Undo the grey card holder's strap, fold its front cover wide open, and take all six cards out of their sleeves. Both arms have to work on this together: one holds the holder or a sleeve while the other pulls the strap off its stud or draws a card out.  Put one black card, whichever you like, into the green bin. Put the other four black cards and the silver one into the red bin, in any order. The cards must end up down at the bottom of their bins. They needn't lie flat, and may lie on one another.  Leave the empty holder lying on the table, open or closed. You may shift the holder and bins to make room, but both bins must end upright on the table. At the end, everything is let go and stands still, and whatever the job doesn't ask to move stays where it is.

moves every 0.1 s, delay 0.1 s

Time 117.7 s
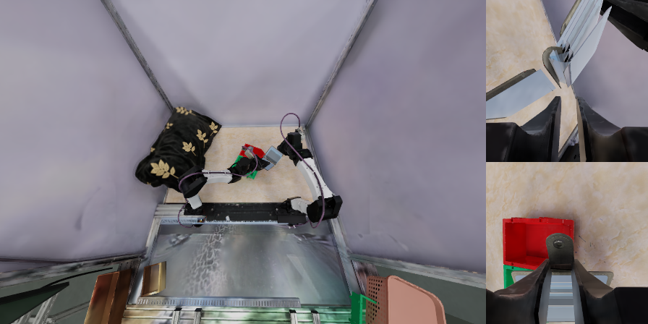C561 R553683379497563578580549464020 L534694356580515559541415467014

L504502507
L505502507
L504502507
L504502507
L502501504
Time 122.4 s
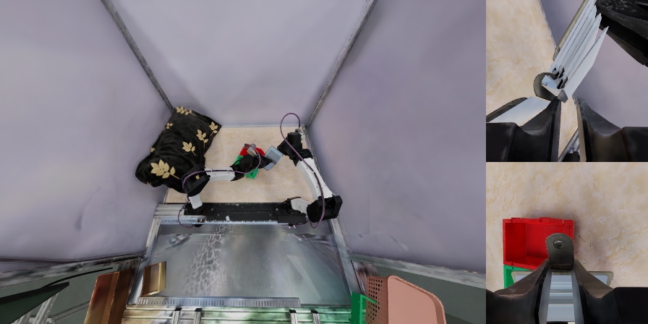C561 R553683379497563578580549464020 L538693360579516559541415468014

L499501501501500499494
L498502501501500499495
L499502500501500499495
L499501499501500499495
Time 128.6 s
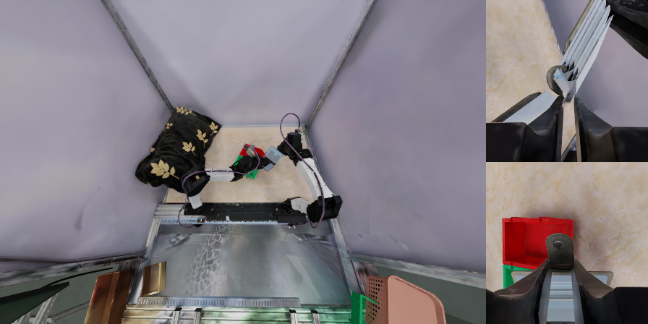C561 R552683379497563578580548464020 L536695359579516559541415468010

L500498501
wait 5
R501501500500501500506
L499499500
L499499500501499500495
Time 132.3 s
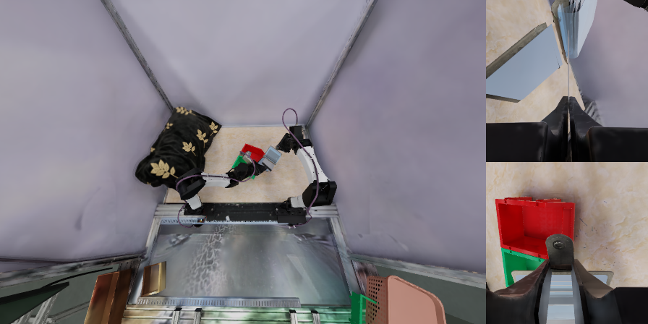C561 R551688383483575564580548464020 L530698350579516559541415467001

L496497496
L498498497
L500502499
L500503500
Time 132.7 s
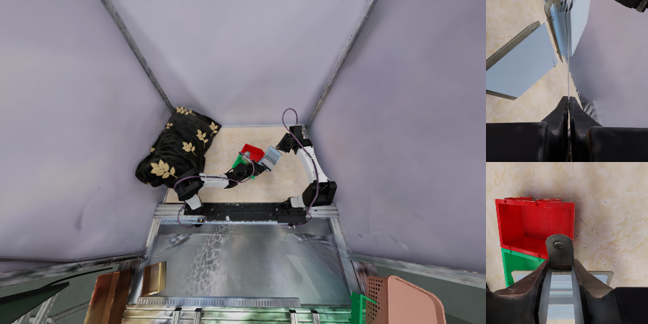C561 R551688383483575564580548464020 L530696349579514560540415467001

L500503500
L500503500
L500503500
L500503500
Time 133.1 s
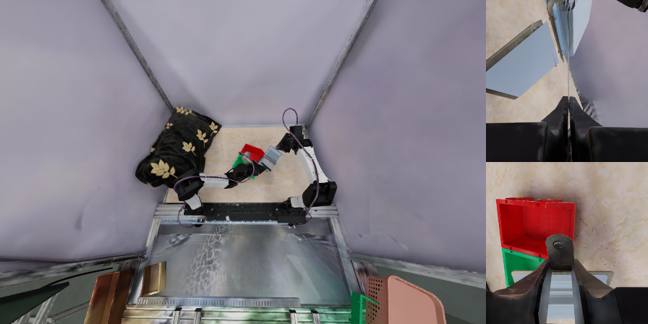C561 R551688383483575564580549464020 L530696349579514560540415467001

L500502500
L500502500
L500502500
L500502500
L486499499502504505490
L471495498504507510500
L465493498505509512500
L459488500507511515500
L458493498507513518500
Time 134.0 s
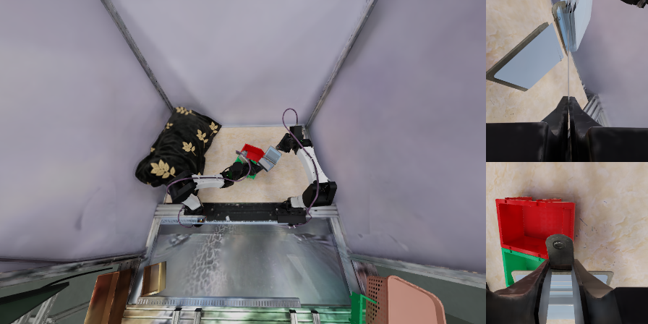C561 R551688382483575564580548464020 L521691349581516557543418462000

L464507495505513520500
L466513499505515522500
L469516503505517524500
L474518515506519526500
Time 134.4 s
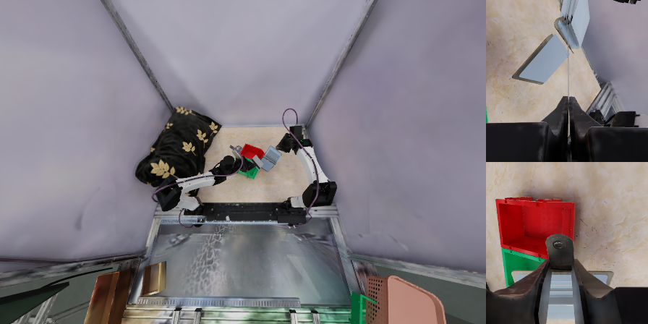C561 R551688383483575564580549464020 L510691351582526551552428454000

L481510524508520525500
L491509530509522524500
L497519533508522525500
L498523522504518520500
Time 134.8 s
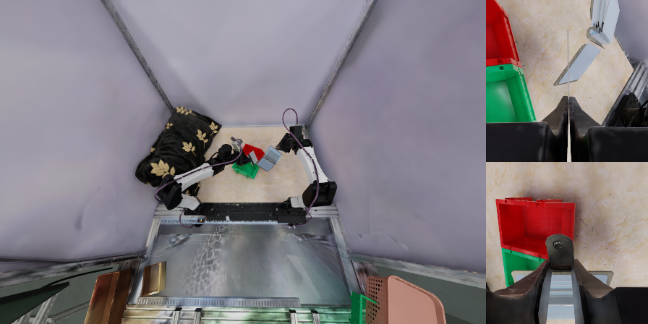C561 R551688383483575564580549464020 L506691363581539543558445440000

L497523522504517520500
L496518525505518519500
L497510524505515515500
L496513529505515516500
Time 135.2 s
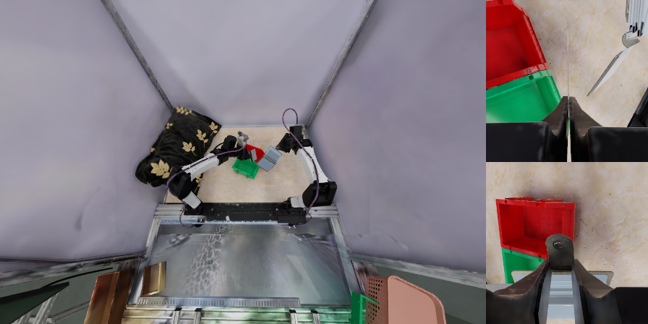C561 R551688383483575564580549464020 L506695372579551536558458430000

L494518528504516518500
L496514523503514515500
L494515525503514515500
L491517520502514516500
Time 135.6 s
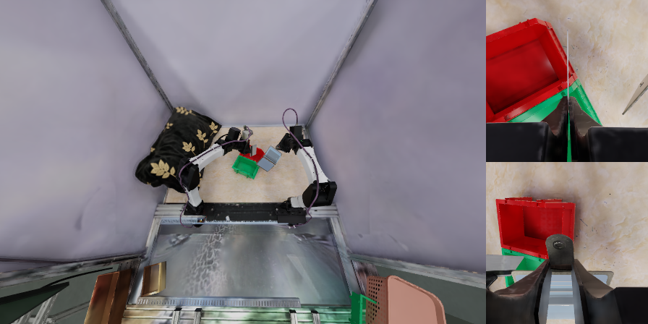C561 R551688383483575564580549464020 L506699382574560531556470423000

L494512523503514515500
L494511515501511511500
L491513509500509511500
L491512507499508510500
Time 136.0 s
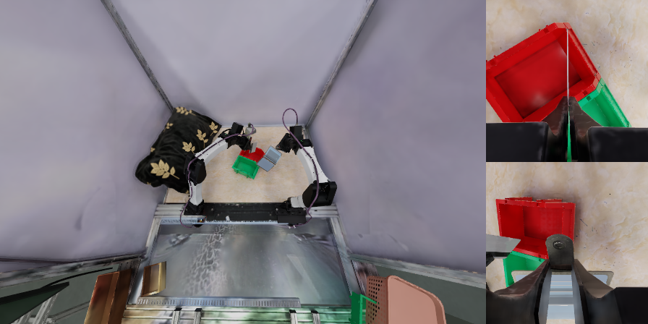C561 R551688383483575564580549464020 L506701388570566527551480417000

L494509512500507509500
L493509513500506508500
L491511510499505508500
L490510508499504507500
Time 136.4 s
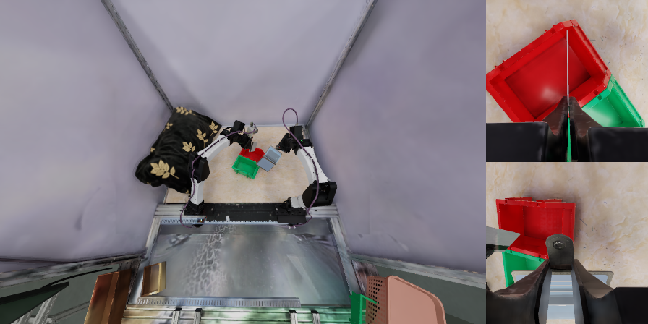C561 R551688383483575564580549464020 L507702392567570525548485413000

L491509508499504507500
L492508509499504506500
L493507508499504506500
L492508505498503505500
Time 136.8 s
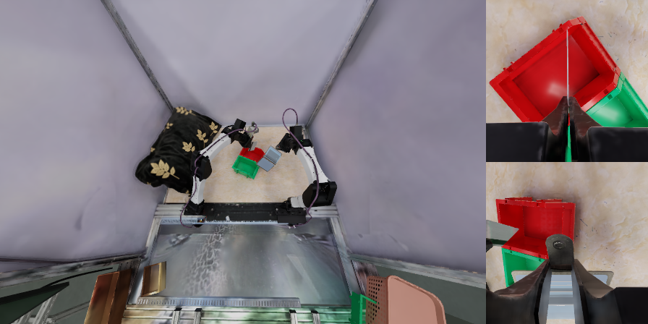C561 R551688383483575564580549464020 L506703395565572524545488412000

L491507501497502504500
L492506500497501503500
L493505501498501502500
L494504502
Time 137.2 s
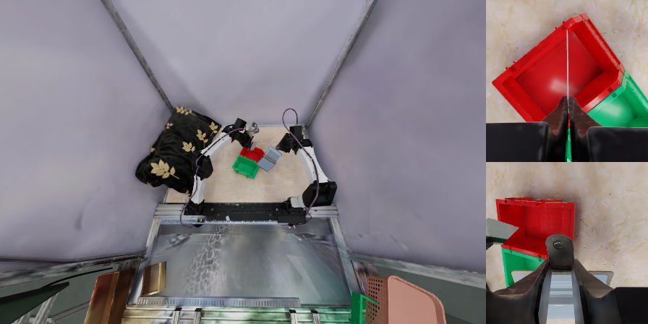C561 R551688383483575564580549464020 L506703395564573523545489411000

L495504501
L497503500
L499502498
L501500498
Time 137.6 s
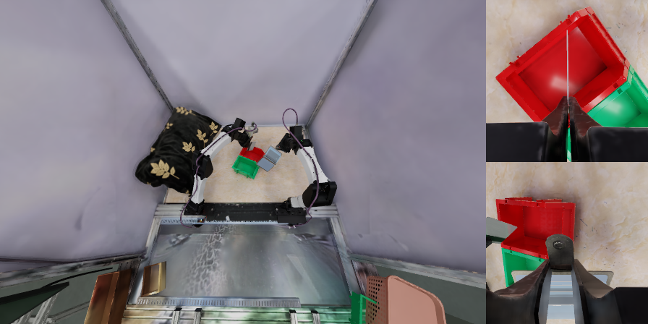C561 R551688383483575564580549464020 L504705396563575522545488411000

L502499499
L502498499
L502498499
L502498499
L502499499
hold
R500497498504502498490 L501514499
